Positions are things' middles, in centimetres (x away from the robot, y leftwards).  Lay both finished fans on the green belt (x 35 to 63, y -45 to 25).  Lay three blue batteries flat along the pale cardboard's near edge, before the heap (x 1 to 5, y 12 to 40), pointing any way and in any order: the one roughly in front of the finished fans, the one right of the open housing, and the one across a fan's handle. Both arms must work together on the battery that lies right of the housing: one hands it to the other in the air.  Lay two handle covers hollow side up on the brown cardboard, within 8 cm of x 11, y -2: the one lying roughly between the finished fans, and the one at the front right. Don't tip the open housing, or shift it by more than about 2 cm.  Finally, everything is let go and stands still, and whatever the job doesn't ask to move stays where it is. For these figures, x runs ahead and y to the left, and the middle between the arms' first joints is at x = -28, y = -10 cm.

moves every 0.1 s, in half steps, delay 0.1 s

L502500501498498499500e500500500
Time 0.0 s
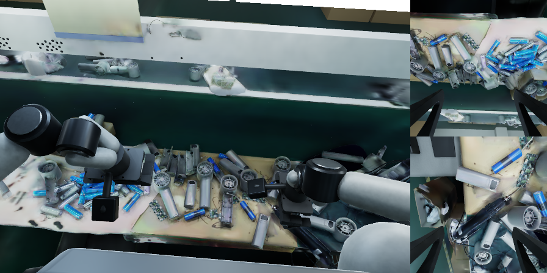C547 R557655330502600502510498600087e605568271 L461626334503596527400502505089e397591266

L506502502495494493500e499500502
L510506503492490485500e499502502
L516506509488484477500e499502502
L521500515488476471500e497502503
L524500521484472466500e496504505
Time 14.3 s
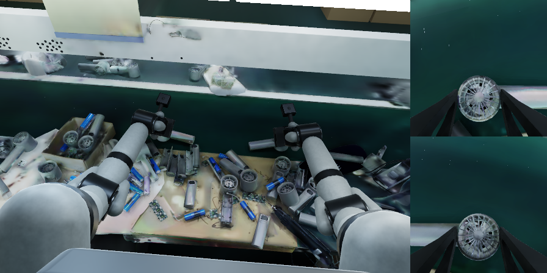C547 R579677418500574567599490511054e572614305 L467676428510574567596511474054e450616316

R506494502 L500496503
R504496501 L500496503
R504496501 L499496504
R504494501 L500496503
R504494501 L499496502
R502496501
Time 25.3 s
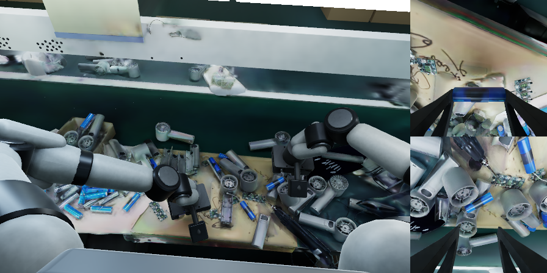C547 R562658362501598518400500506049e601579285 L492679342495598518405500470063e426575309

R440516497 L430476496498506499490
R433516496502502501500 L424482494499506502490
R454510498 L449484501
R456512497 L453486500501504498490
R451516496503502500500 L443490496500508497490
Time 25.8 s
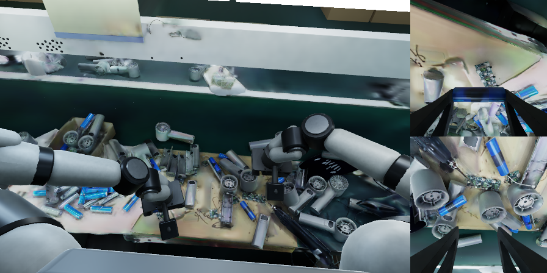C547 R549660362501598520400500506049e599582288 L476675342495598517404500474063e418567300

R434522491 L420490495500506500490
R450516494 L445492500
R459514499 L445494503502502501490
R454514498 L440498499500506500490
R436520493502500501500 L422500497500506500490
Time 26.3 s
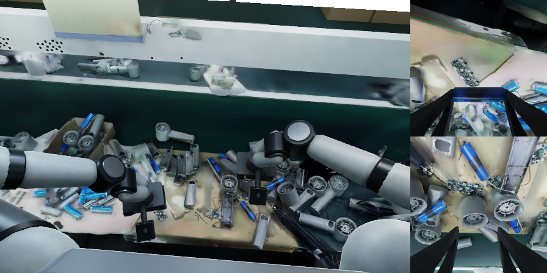C547 R538663361501598521400500507049e596586291 L463674340498599517402501480063e413562293

R450514494 L442500501
R456512497 L449502499502504501490
R453514497501502498500 L442506498500508500490
R437520494 L426510495500506500490
R455516494502502501500 L440508499
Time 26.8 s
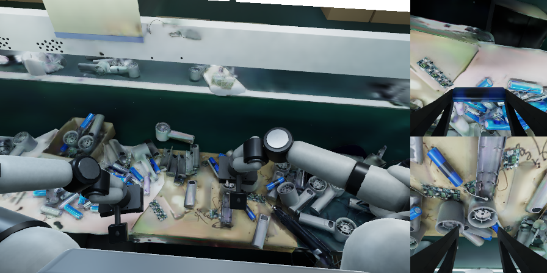C547 R525666359501597523400500506049e592591295 L448675340499598518401501486063e411560287

R457512498 L451510493500504500490
R456516497 L444516492498506499490
R434520491501500498500 L430520490497506500490
R457514495 L444512495
R459516499 L473516495
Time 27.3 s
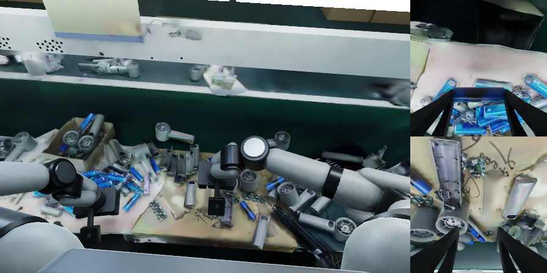C547 R512669357500597524400499504049e586597299 L432678340498598518401500489063e409560285

R453518500 L481524497501504498490
R440522494 L481530495
R458514494502500501500 L484516500
R474512499 L500510503
R477512499 L503510505
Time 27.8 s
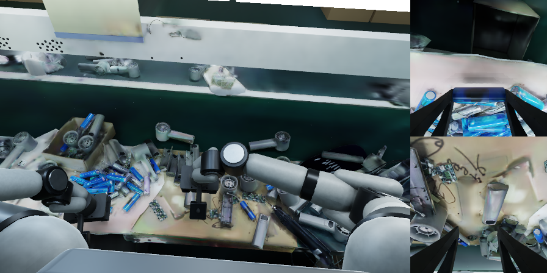C547 R502671357500597526400499504049e579602303 L427683338499598517400500491063e408563285

R471512497 L503512503
R474510499 L503510503
R484510500 L503506505
R488510498 L502506504
R490508499 L502504504
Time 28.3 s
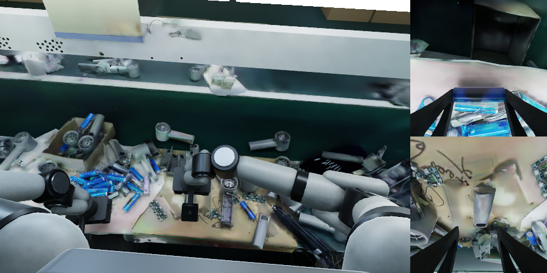C547 R496673356500597526400499504049e576604304 L427686338499599517400500491063e409564286

R492508501 L502502504
R492508501 L503502505
R492510501 L502502507
R493508499e492494506 L503502505
R497508500e495492506 L503502505
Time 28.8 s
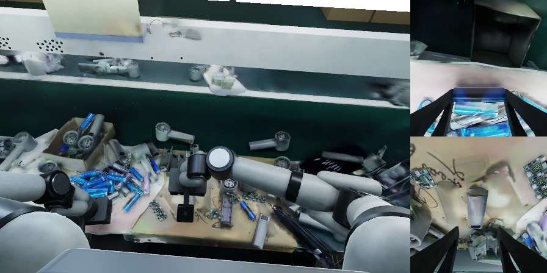C547 R494674355500597526400499504049e574605305 L427686337499599517400500491063e409565287

R502506501 L503502505
R499496507 L503502505
R499498507 L503502505
R499498504 L503502505
R499498504 L503502505
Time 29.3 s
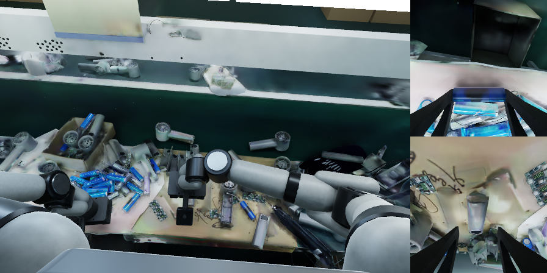C547 R494676354501597525400500505049e573604305 L427686337499599517400500491063e409565287

L503502505
L503502505
L503502505
L503502505
L502502507
R505518507503504500500 L503502505500500500514
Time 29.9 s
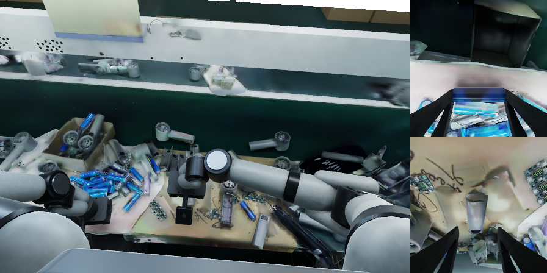C547 R493675355501597525400500505049e573604305 L427686337499599517400500491063e409565287

R505534512 L503502505500500500511
R504530508 L502502504500500500510
R500530497497500500500
R495528496
R498532496
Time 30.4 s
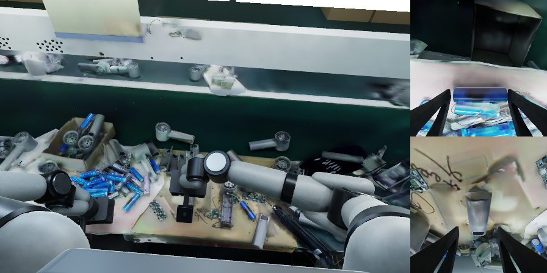C547 R495680358502596527400500509049e572606306 L427687338499599517400500491072e409565287

R500528494
R498522493500500500500
R498520493
R496520492
R498518493
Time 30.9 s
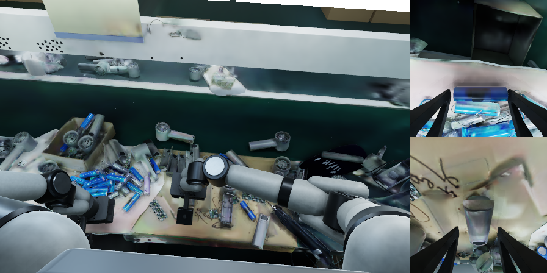C547 R495684359502596527400500510049e570608305 L427687338499599517400500491072e409565287

R498518493
R498518493
R499516492
R498510490
R499508492
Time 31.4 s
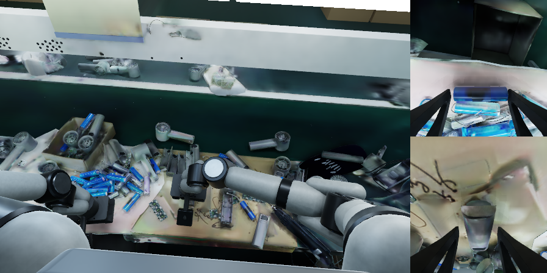C547 R495686359502596527401500510049e570609305 L427687338499599517400500491072e409565287

R498506493
R498506493
R499506492
R500506494
R500504494
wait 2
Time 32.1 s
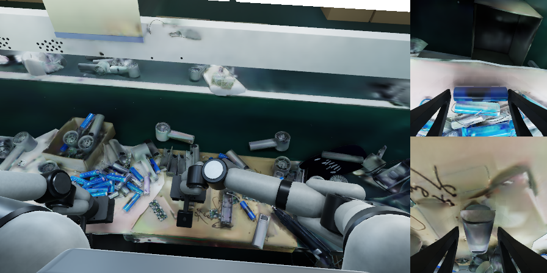C547 R495687359502596527400500510049e570609305 L427687338499599517400500491072e409565287

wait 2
R500500500500500500460
R500500500500500500460
R500500500500500500463
R500500500500500500469
R500500500500500500469
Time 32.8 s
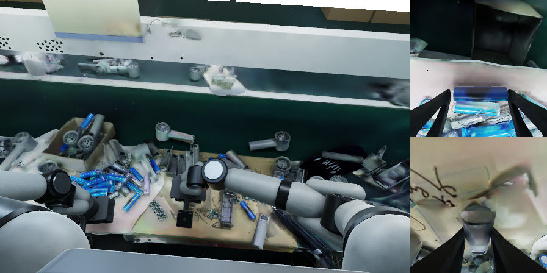C547 R495687358502596527400500510032e570609305 L427687338499599517400500491072e409565287

R500500500500500500469
R500478500 L504478501
R500456500500500503490 L506456500500500497500
R505434497498504514490 L525428508500498484500
R516422500499508526490 L543416511498494475500
R524436502500510531490 L561428515497494466500
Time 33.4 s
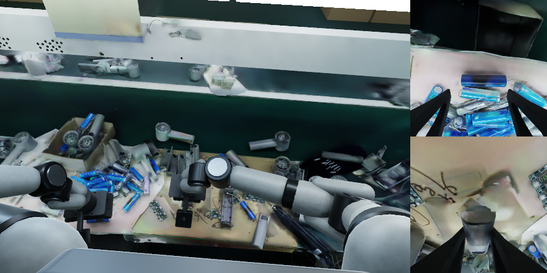C547 R493680355495597524401493509032e574607304 L430678338504599516401506490072e408561284

R524458499499510533490 L566446514495494462500
R518482500498508521490 L541472504495496475500
R516484500498510524490 L543480502495496475500
R512484492497510531490 L557476504494496466500
R516480493497510537490 L568472510495494459500
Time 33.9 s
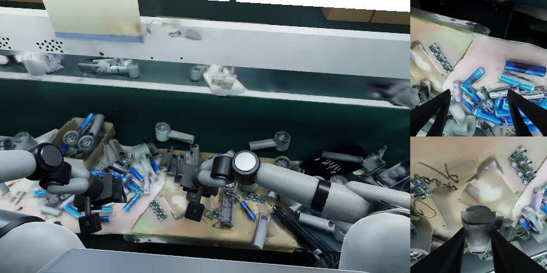C547 R497671355473593525406469515032e585604297 L443667341529595513406531486072e408559282

R524484494496512536490 L566474509494494461500
R518482491495510537490 L570478507492494459500
R516482490497510537490 L572478508492496459500
R518482491497510537490 L572480508492496459500
R516484487495508537490 L573484507492494459500
